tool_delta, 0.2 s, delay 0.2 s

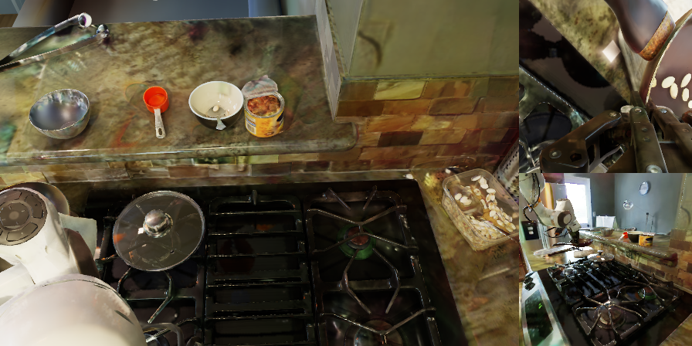R -396 738 374, -33 89 31, -69 -45 57, 5. Camera 873, 0 79 61, 100 1 0

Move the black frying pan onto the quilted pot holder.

R492517590497502500495
